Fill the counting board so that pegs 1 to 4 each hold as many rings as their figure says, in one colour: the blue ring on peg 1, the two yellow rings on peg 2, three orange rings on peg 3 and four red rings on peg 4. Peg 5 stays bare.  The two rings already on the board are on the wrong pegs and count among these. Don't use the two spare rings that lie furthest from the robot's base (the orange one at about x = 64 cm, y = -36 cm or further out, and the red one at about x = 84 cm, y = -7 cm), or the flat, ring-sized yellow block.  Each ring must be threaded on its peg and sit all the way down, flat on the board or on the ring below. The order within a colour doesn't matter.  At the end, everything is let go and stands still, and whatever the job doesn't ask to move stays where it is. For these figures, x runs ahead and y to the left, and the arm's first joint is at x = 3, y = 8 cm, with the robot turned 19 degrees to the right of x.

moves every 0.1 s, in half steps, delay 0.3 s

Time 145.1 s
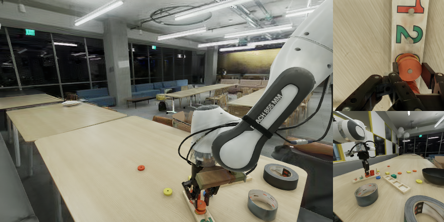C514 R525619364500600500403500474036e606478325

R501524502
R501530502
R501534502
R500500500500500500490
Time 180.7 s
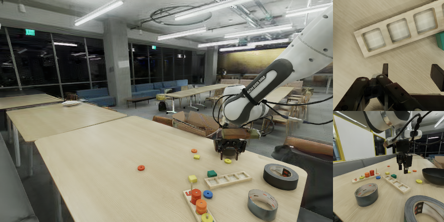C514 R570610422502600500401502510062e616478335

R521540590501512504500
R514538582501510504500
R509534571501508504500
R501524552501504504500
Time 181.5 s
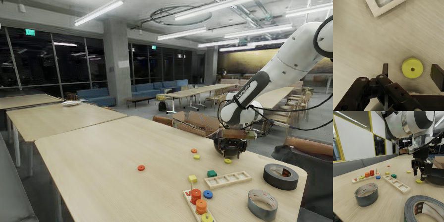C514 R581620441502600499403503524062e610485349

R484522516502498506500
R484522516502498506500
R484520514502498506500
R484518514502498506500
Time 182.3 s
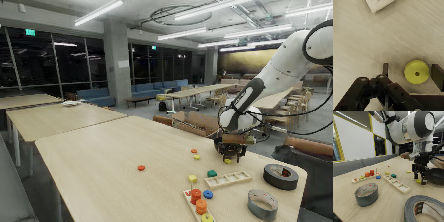C514 R582626442503600499403503524062e607488353

R483500512502498506500
R483500512502498506500
R487500511
R492502507
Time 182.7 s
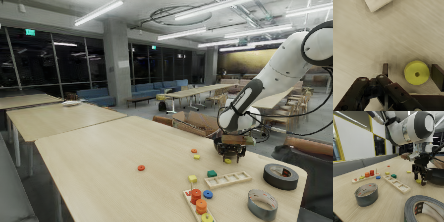C514 R581627442503600499403503524062e607489354

R496502506
hold
hold
hold
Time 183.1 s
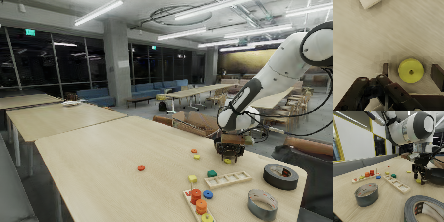C514 R579627444500600500403500524062e606489354

hold
hold
R501498497500500500460
R501498497500500500460
R501498497500500500460
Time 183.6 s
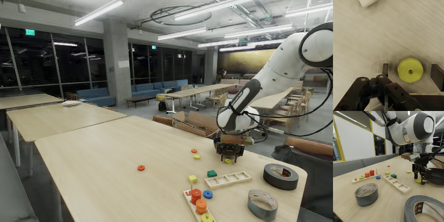C514 R579627444500600500403500524062e606489354

R501498497500500500460
R501498497500500500460
R501500497500500500465
R501500497500500500465
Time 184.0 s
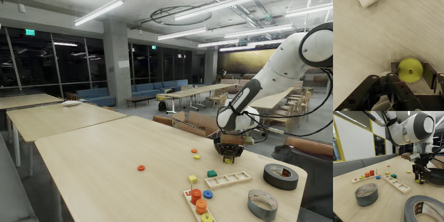C514 R579627444500600500403500524040e606489354

R501500497500500500465
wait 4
R501482497
R501464497
R482438466500496500490
R467418431497492499490
R453408396497488497490
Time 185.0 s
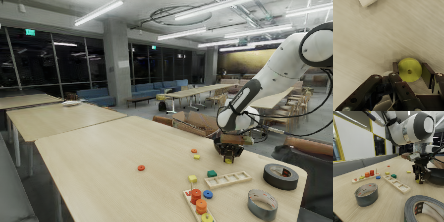C514 R579627444500600500403500524035e607489354

R445404373497488497490
R452414373497490497490
R463426382496492495490
R473438393496494495490
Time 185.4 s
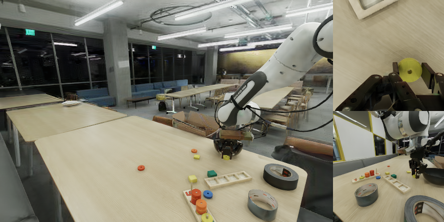C514 R574619441498600501402498519035e609485349

R477446400498496494490
R477450404498496494490
R475450405497496492490
R472452404497496492490
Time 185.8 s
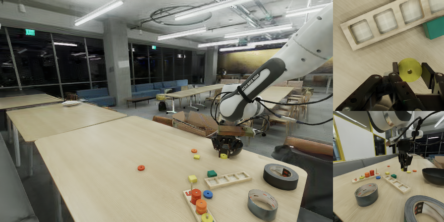C514 R564607424497600501401497512035e615478335

R471452406497496492490
R471454406498496494490
R474458408500496494490
R474460408500496494490
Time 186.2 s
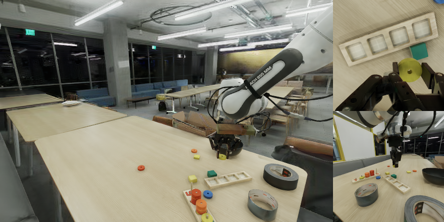C514 R558601411497600500400497507035e620476327

R474462408500496494490
R473468406499496492490
R473470406499496492490
R471474406500496494490
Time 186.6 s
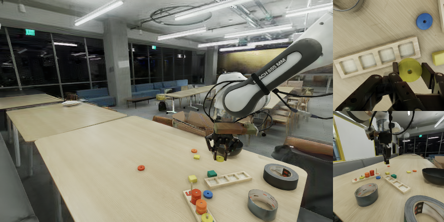C514 R551596399497600500400497502035e624474321

R472480408500498494490
R471488406500498494490
R469492407500498494490
R469504407500498494490
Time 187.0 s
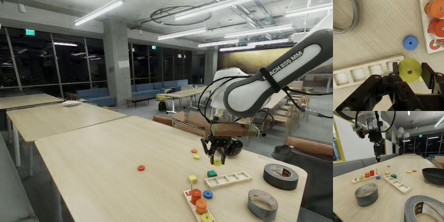C514 R544592386497600500400497497035e627474316

R467514408498498494490
R469520411499498496490
R467538420499498496490
R466554429499498498490
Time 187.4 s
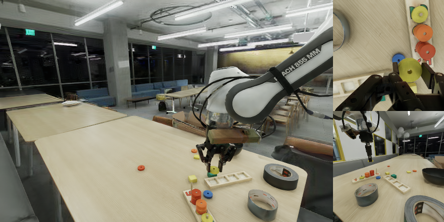C514 R537592373498600501400499492035e628474313

R466568435498498501490
R471578451497498499490
R477576463
R481568475497500499490
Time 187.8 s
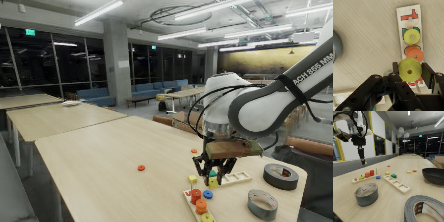C514 R533596362500600501401500488035e627474312

R483558480
R484548484
R487538485500502500490
R490526489
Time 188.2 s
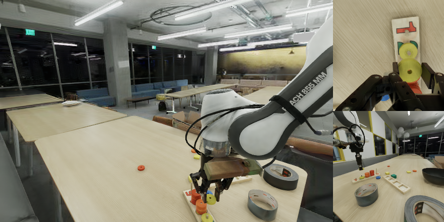C514 R530607356500600500401500484035e620474316

R491522490
R493520492
R494522494
R496524493
